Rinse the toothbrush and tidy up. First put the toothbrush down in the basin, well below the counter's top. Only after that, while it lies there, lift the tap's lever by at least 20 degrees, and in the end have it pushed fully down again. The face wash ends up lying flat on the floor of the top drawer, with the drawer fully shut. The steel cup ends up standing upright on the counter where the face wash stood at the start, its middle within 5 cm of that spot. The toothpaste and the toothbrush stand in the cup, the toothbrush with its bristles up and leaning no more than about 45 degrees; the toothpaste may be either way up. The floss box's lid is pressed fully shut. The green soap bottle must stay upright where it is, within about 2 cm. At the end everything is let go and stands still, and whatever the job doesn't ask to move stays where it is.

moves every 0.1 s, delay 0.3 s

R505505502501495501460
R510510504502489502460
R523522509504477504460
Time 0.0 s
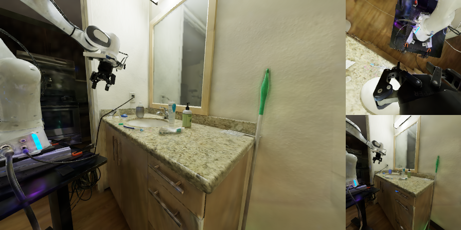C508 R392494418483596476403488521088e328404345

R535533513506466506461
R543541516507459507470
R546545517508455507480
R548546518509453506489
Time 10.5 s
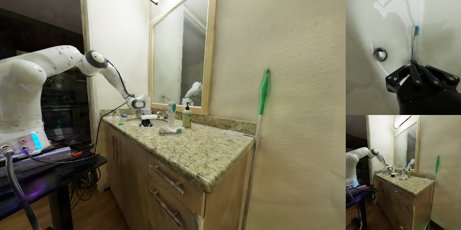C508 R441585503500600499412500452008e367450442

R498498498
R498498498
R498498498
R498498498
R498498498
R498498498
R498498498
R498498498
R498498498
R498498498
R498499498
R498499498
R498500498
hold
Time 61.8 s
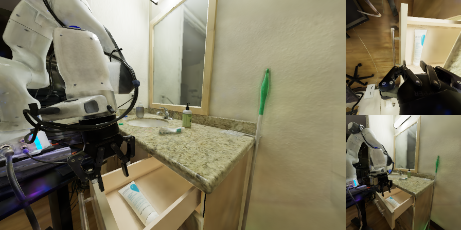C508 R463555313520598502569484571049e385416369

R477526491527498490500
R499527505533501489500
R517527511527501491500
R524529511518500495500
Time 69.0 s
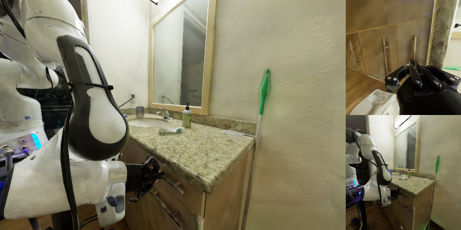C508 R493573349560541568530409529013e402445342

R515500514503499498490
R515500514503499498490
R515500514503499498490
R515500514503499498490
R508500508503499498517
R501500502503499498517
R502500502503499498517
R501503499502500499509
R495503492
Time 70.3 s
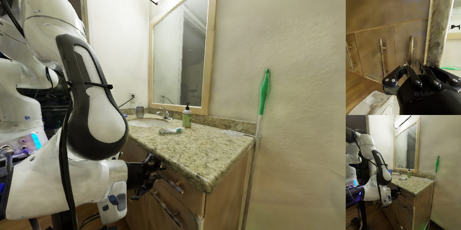C508 R493571350561539569528408527030e401444342

R429475484483471504500
R425473504480463503470
R425473521480459502470
R432476544483458500472
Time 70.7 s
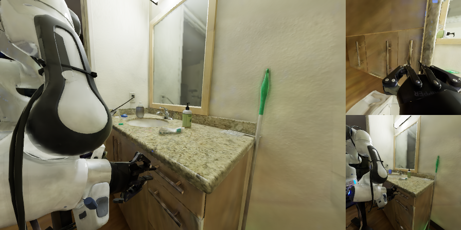C508 R482566342552543574526410535030e398439341

R438480559487458499482
R446484569491459498492
R450487572494461497500
R455488572496462496500
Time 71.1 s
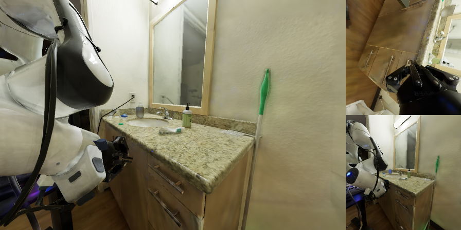C508 R461556348520557580509418556004e391426347

R459488573498464495500
R463488573500465495500
R466488573501465495500
R469489573502465495500
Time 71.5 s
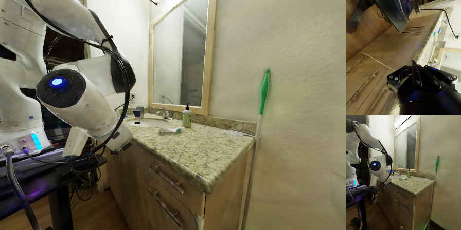C508 R447550372489560579484421559000e386418358

R471490573502466495500
R473491573502467495500
R474492573503467494500
R474492573503467493500
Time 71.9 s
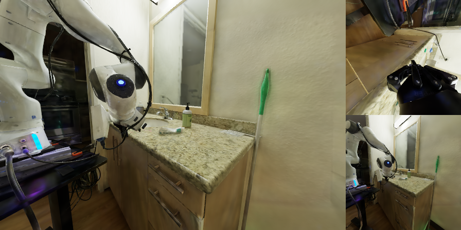C508 R435545396464559572462420547000e383414367

R475492573503468492500
R476492574503468491500
R478492574503468489500
R480493575503469487500
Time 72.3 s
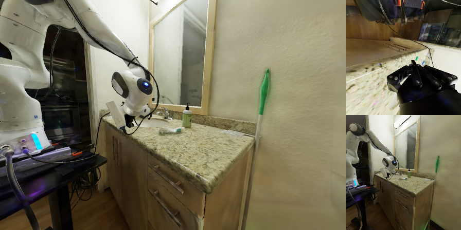C508 R425541420445559559446421529000e380413376

R482495576503469486500
R483497578504470484500
R484499579504470483500
R483500581505470481500
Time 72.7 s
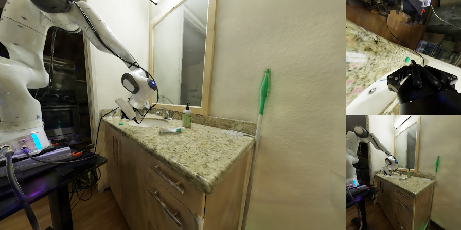C508 R414536443433562541435425508000e377411385

R483500582505471480500
R482501584506471478500
R482501585507471478500
R481502587507471476500
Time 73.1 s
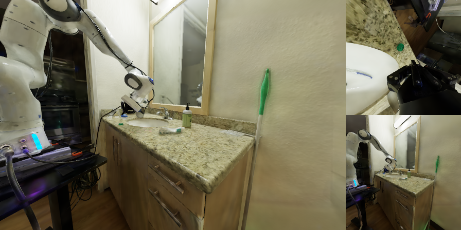C508 R403533465433571523426435484000e372411393

R480503589507471476500
R479505591508471475500
R478506594508472476500
R477507596508472476500
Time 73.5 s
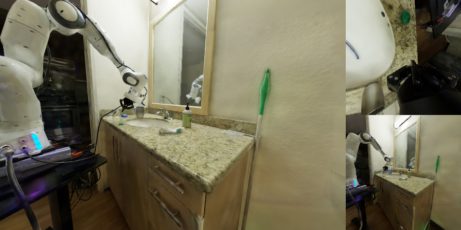C508 R393531487446584507422454457000e367411401

R476507597508473477500
R476507599509473478500
R475507599509474479500
R481509586507479483500
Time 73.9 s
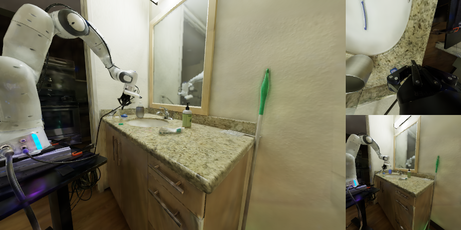C508 R383529509469595499430477432000e362413410

R486511573506485487500
R497513552504492493500
R505513537503496497500
R509513527503499499500
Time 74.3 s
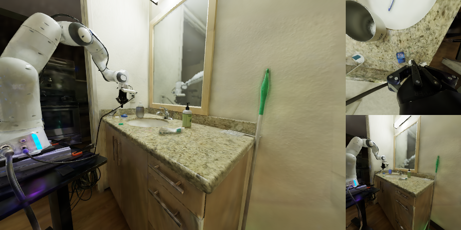C508 R373527530491600499448495415000e358418420

R508512522
R506511520
R503511519
R502510518
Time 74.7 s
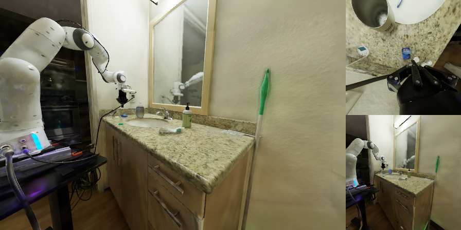C508 R372528536495600501451498413000e358421424

R502508515
R502505510
R501501506
R501498502
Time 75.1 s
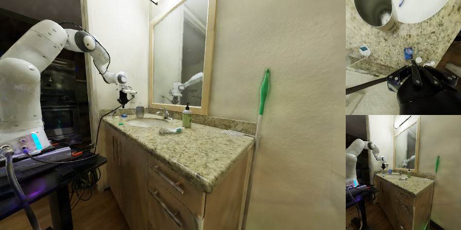C508 R373530539495600502452499412000e358423426

R501497500
R500497499
R500498498
R500499497
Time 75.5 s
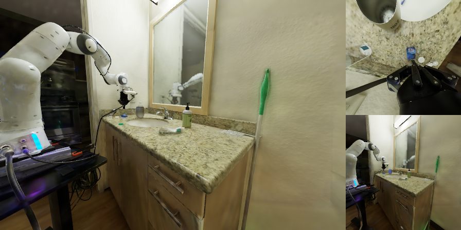C508 R374531542495600502452500412000e359425428

R500499497
R500499497
R499499497
R499499497
R499499497
R499499497
R499499497
R499499497
R499499497
R499500497
R500500498
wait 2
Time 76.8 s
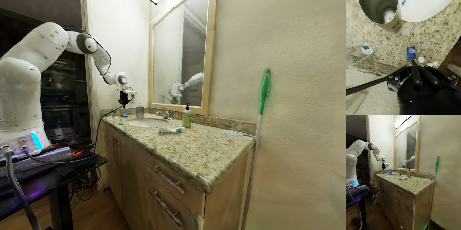C508 R374530542496600503452500412000e359425428

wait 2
R502508498500497500500
R504516496500495500500
R506528493500493500500
R508537492500492500500
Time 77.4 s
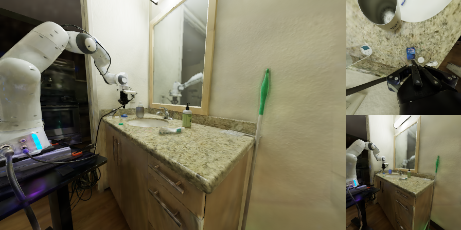C508 R374530541496600503452500412000e359425427

R506534495499494501500
R505529499499496501500
R503519503
R502511506
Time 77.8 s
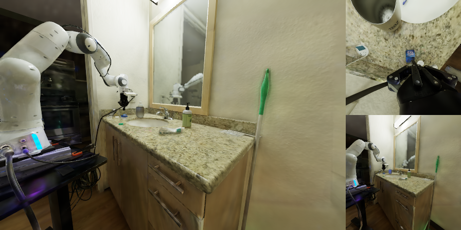C508 R375536538496600502457500410000e359425427

R502506506
R502504506
R502504506
R502504506
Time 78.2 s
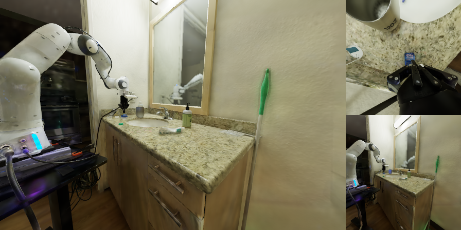C508 R375541537495600501459499409000e360426428

R502504506
R501503506
R501502505
R500500504
R500499502
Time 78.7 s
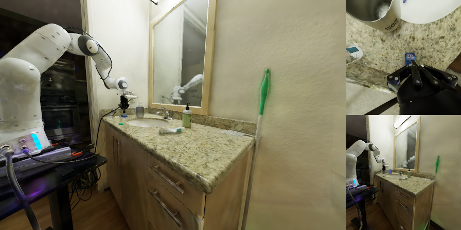C508 R376542537496600501460499408000e360427429

hold
hold
R499499498
R499500498
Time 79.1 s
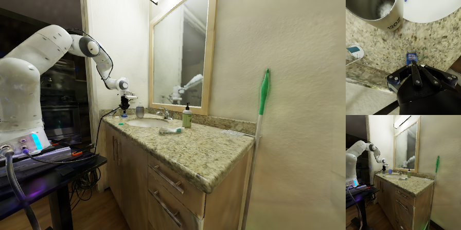C508 R376542539495600502460500408000e361428429

R500500498
R500500498
R500500498
R500500498
R500500498
R500500498
R500500498
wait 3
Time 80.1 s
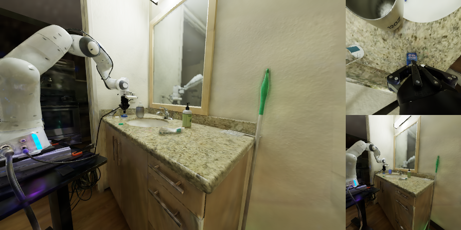C508 R376542539495600502460499408000e361428430

R500503500
R500507500
R499510500
R499513500
R499515501
R499516503
R499517504
R499517505
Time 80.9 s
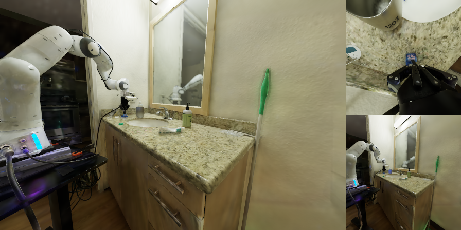C508 R376544538494600500460498408000e362429430

R499515506503500499500
R499514507503501499500
R499517507503501499500
R498519506503501499500
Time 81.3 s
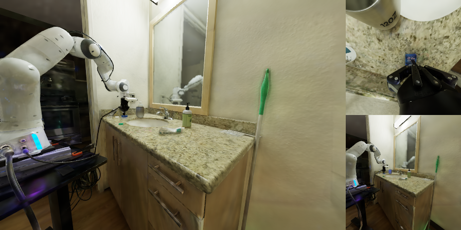C508 R375547537494600499461497408000e362430431

R498519506503501499500
R498519506
R498519505
R498519505
R498519505
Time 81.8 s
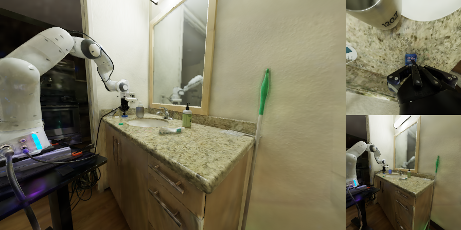C508 R375547538494600500461498408000e362430431

R498519505
R498519505
R498519505
R499509503
R500500500
R500494500
R500488500
R505471500502503500500
R509455500502505500500
R524442500502513502500
R535436500502520505500
R546437500502525509533
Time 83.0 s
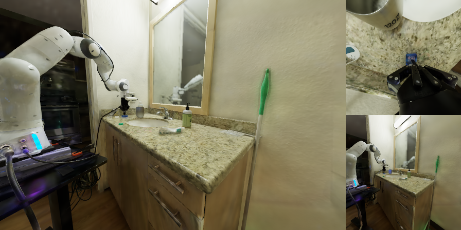C508 R376545538495600501461499408000e362429430

R553441500503526512533
R554447502505530514531
R552452504506533515522
R539463504505529513513
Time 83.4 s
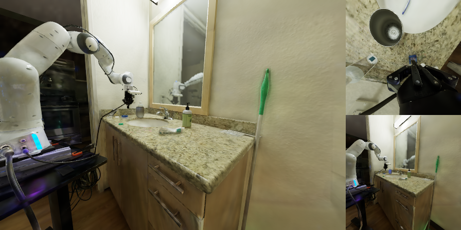C508 R388527539492600504446499416006e363425426

R526472504504524511500
R510484505503516507500
R500492505502510505500
R495497504501506503500
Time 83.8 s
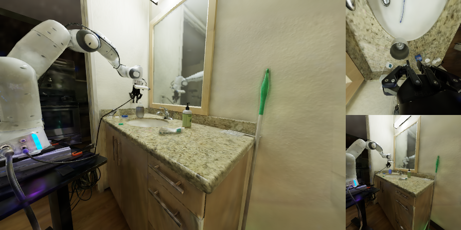C508 R405514538482598513425495434033e369425422

R495498504501504502500
R496498504501503502500
R496498504501503502500
R497498503
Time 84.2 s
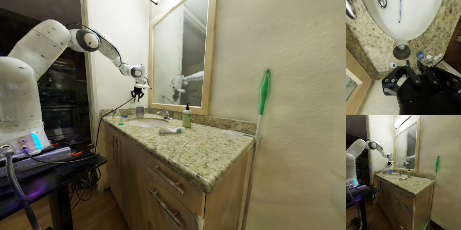C508 R407511539480597516420493441033e370425421

R498499502
hold
hold
hold
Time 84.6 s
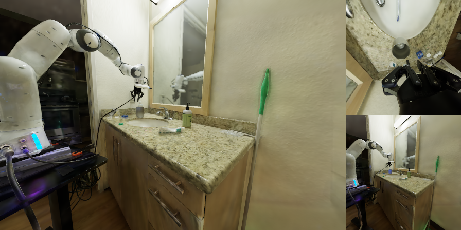C508 R406511540478596517419492443033e370425421

R502499500
hold
hold
hold
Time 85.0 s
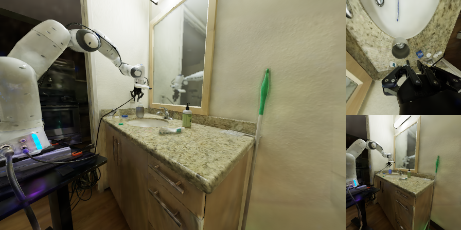C508 R406511540478596517418491443033e370425422

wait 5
R500510497
R501519494
R502535492
R502546489
R502548492
R501546495
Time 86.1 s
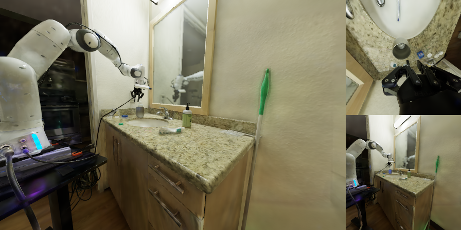C508 R407513540479596517418492444033e370425422

R500537498
R500528500
R500517501
R500510501
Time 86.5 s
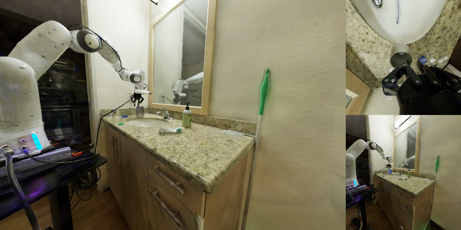C508 R407525537480597517417492444033e371426422

R500505502
R500504502
R500504501
R500504501
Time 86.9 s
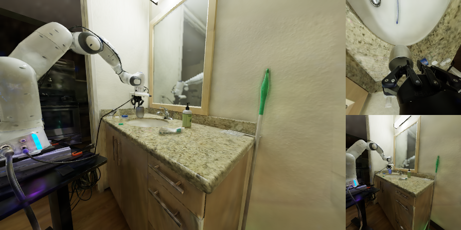C508 R407530537480597517417492444033e371427423

R500504501
R500504501
R500503501
hold
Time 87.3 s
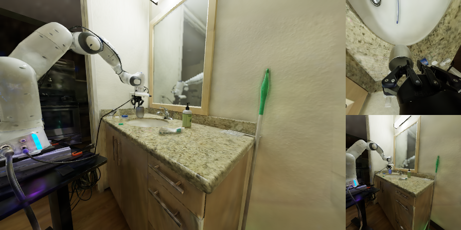C508 R407530537479596517418492444033e371427423

hold
hold
R499498501
R499499501
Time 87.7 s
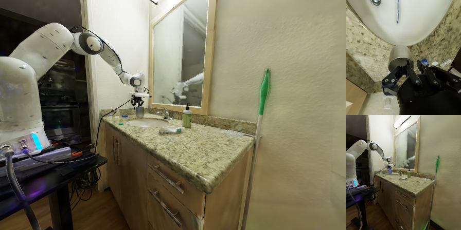C508 R407531537479596517418492443033e372428423

hold
hold
hold
hold
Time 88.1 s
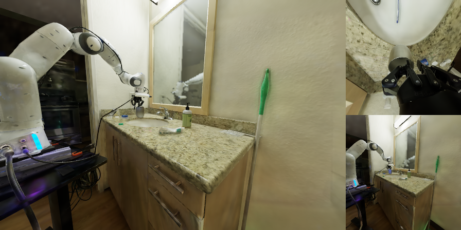C508 R407531537479596517418492443033e372428423

R501499500499501500466
R501499500499501500466
R501499500499501500469
R501500500499501500479
R500500500499501500488
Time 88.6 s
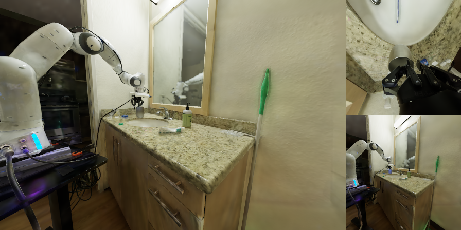C508 R407531537479596517418492443026e372428423

R500500500499501500494
R500500500499500500494
R500500500499500500494
hold
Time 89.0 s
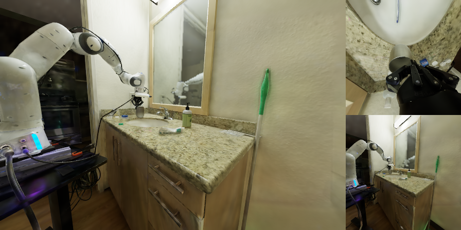C508 R407531537479596517418492443006e372428423

hold
hold
hold
R500495499
R500490499
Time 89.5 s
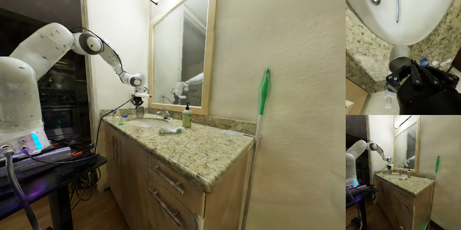C508 R407531537479596517418492444006e372428423

R507479491500501499494
R514469482500503499494
R528468461499507499494
R539469443498510500494
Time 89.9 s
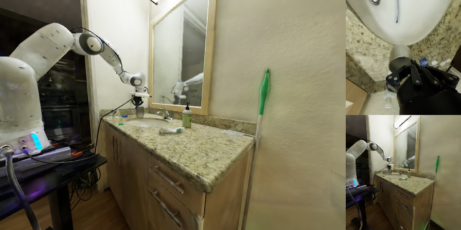C508 R407530537478596517418491444006e372428423

R545474429498512500494
R544478421498513501494
R541482419498512501494
R539483420499512501494
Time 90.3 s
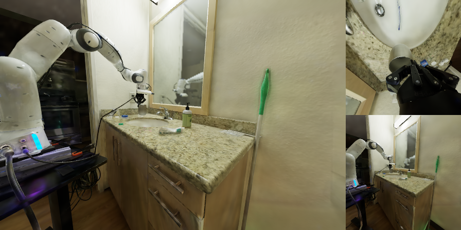C508 R417523530480597517414491449006e372425419

R538485422499512501494
R539487423500513502494
R540490425501514502494
R541492427502514502494
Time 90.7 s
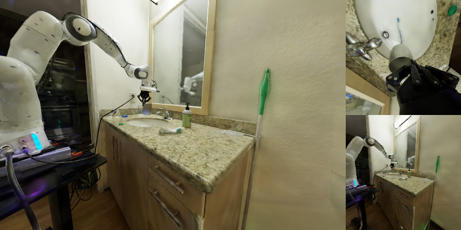C508 R434520509482597516408490462006e373419410

R542493428502515502494
R542494430502515502494
R542494432503515501494
R543495433503515500494
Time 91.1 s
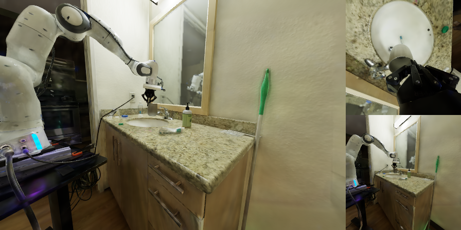C508 R450518489484597517403488477006e374415403

R543495434504514499494
R544495435504514498494
R546495436504514497494
R549496438504514496494
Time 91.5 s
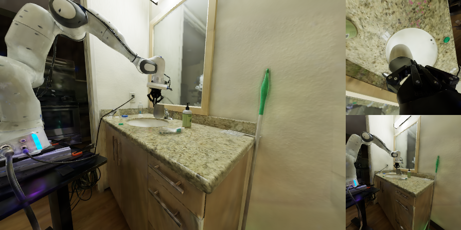C508 R466518468486597520401487494005e377415397

R550500443505513495494
R551506448505512495494
R538518466504508495494
R526528482503505496494
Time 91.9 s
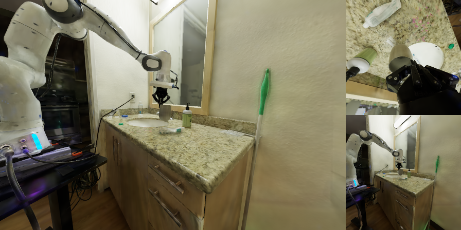C508 R480518448491597522401488509005e380415392

R515532496503502497494
R509531503503500497494
R507524503503500497494
R506517502503500496494
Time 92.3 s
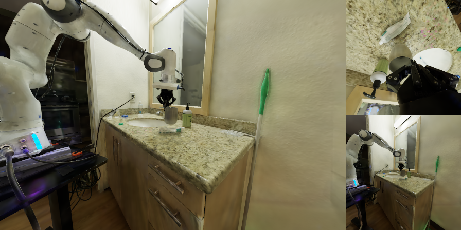C508 R490522436494597524402490518005e384417390

R506509502503500496494
R505505501503500496494
R503504500502500497494
R503504500502500497494
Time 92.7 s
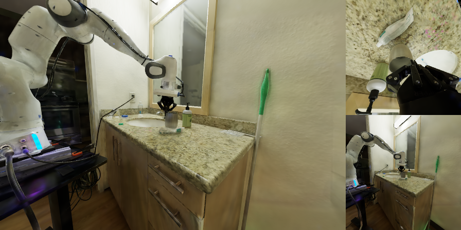C508 R491530437494597525402489518006e387420391

R503504500502500497494
R503504500502500497494
R503504500502500497494
R501504499
R499503498
R498503498
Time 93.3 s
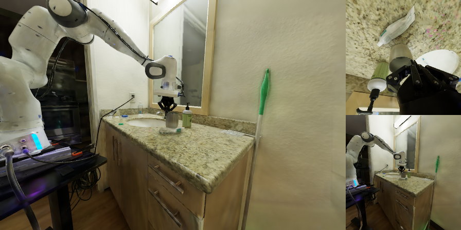C508 R492530437496597525402491518006e387421391

R496503497
R496503497
R496503497
R496503497500500501521
